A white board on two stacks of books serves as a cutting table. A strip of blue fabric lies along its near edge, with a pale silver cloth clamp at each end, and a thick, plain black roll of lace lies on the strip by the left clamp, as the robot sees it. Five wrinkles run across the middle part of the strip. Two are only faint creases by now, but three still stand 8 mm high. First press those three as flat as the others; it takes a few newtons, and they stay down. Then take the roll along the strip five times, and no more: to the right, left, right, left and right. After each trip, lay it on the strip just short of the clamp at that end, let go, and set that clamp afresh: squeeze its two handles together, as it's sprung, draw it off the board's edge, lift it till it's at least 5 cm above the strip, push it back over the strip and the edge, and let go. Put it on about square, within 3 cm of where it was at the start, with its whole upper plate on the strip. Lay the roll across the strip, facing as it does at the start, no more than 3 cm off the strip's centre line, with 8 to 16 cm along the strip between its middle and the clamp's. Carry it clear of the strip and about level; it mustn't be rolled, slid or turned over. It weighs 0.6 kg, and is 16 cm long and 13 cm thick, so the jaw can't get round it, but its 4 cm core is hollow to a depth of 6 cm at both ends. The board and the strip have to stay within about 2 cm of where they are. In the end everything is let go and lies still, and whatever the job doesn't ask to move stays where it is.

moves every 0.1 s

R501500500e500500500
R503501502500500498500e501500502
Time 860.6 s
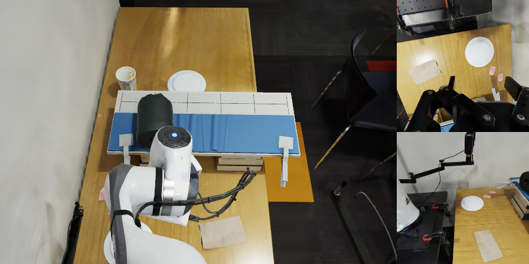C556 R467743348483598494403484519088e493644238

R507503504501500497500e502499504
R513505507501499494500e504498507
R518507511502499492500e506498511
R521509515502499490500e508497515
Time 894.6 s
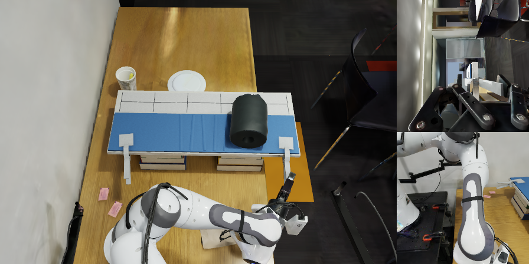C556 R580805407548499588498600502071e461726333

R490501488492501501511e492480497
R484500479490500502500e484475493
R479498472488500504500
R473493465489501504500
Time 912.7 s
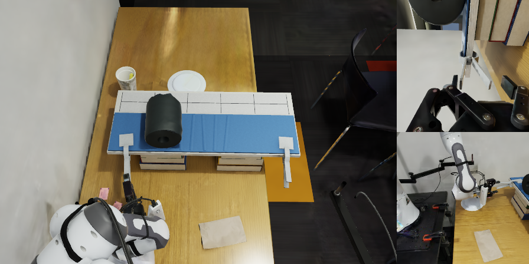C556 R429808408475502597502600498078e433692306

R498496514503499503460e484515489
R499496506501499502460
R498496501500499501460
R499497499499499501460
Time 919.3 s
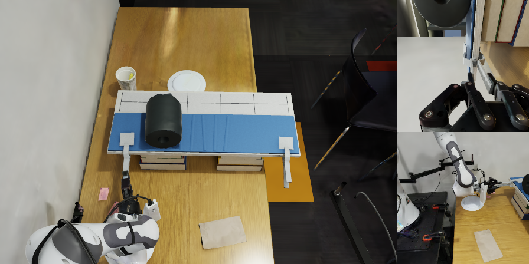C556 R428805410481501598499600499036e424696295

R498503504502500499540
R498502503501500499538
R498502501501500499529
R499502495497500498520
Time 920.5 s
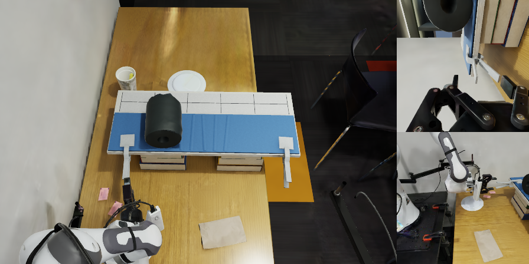C556 R434798398483510598502599490078e427683288

R555462517502509499500
R556459530504511500500
R553460538505512500500
R548463548505512501500
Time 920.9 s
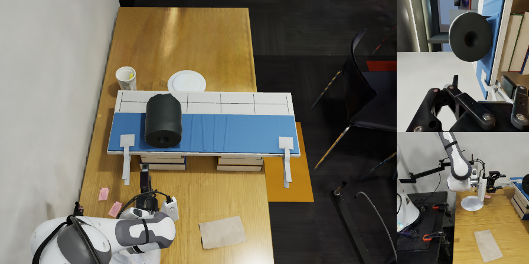C556 R452785407494503600500600497078e432677290

R543467556505512500500
R528477553503509500500e505507517
R515486548500505499500
R503496532
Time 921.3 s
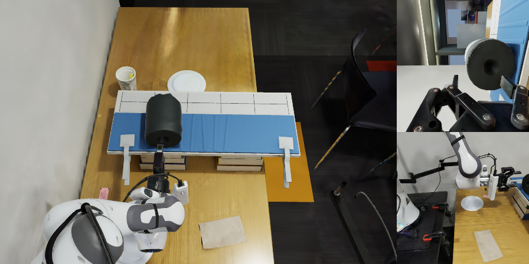C556 R463775420504498600499600502078e436676295

R495503520
R493507512498499498500
R492509508498499498500
R493509508498499498500
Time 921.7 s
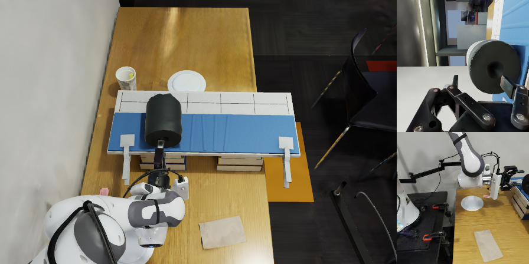C556 R463775422505499600498600502078e437676296

R493509507498499498500
R493507507
R495505505
R497502503
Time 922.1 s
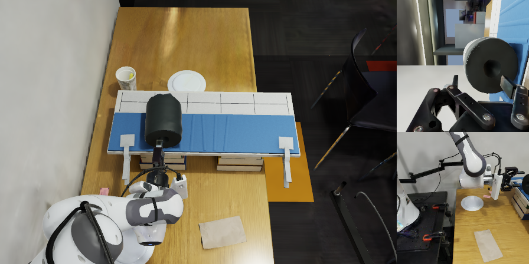C556 R462777424504500600500600500078e435678297

hold
R500499499
R500498498
R501498498
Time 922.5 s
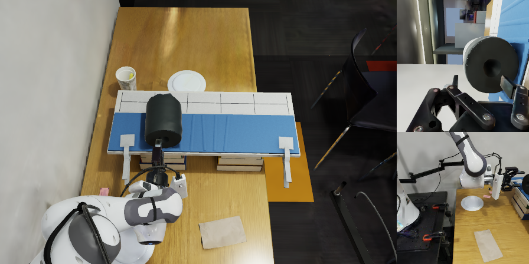C556 R461777425503500600501600500078e434679296

R501499498
R501499497
R501500497
R501500497
R502500497
R502499497
R501499498
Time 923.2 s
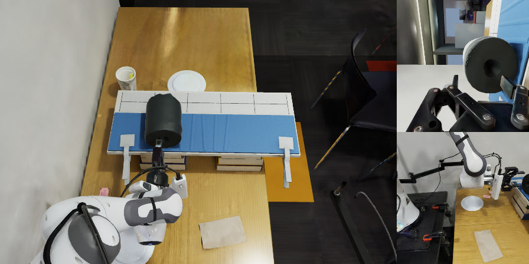C556 R462777424504500600501600500078e434679296

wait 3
R500500508
R499503517
R499503525
R501504532
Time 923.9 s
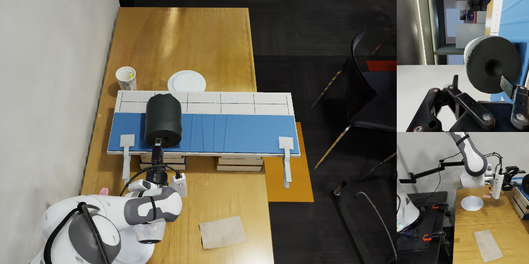C556 R461776426504499600499600501078e435679297

R502506535
R502508536
R500510533
R499512531498498498500e497523517
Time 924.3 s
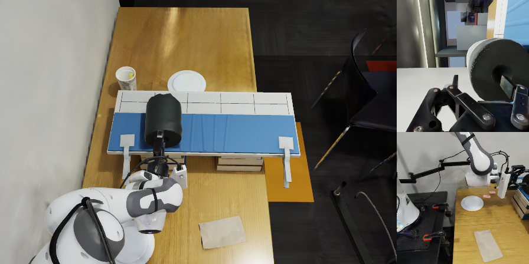C556 R462775433506499600498600501078e435682300

R498512529498498498500e496523516
R498512529498498498500
R498512528499498498500
R499511527499498498500
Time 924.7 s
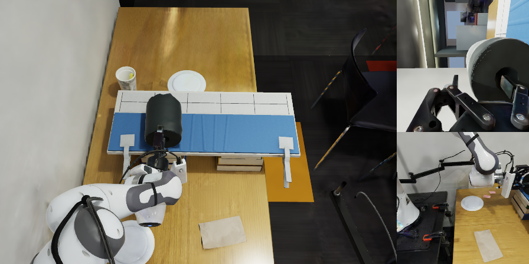C556 R462775439506499600499600501078e435685303

R500511526499498498500
R500511525498498499500
R499512521498498499460
R499512517498498499460e496519509
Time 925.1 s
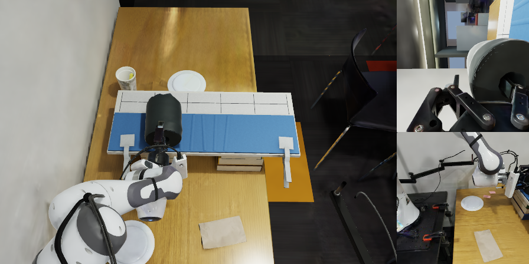C556 R462775443506499600499600501070e435687305

R499511512498497499460e494518506
R498511509498497498460
R497508506499497498460
R497503506500497498460
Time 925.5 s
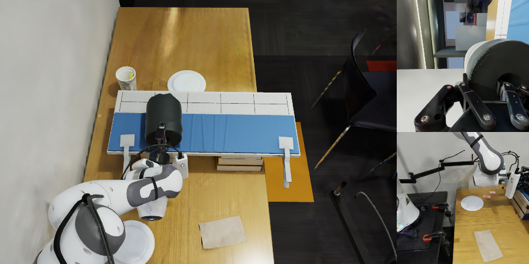C556 R463776444506500600499600500048e434688305

R497496505499498498460
R498489505499498498460
R498479505
R498471505e498489489
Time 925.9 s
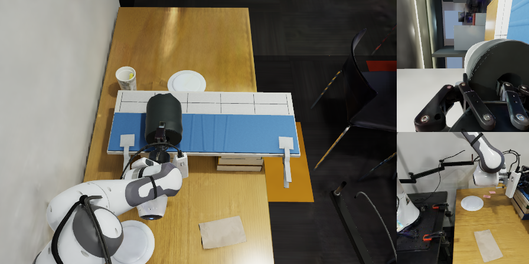C556 R463775444506502600500600498048e434688304

R512464504e503485491
R524459503
R546462502502501500490
R562466500502503501490
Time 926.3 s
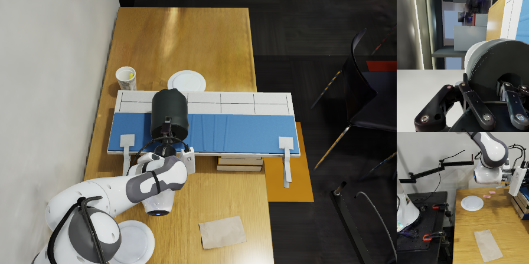C556 R471768444506502600501600498048e434685302

R572472500502504501490
R575476501502503501490
R575479503503503500490e518497518
R574481504504502500490e517503520
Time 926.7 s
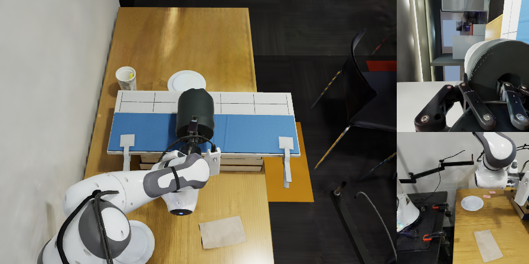C556 R495765442513504599500600496048e439684306

R572484505504502500490
R571488506504501499490
R571493508504501499490
R571496509504501498490
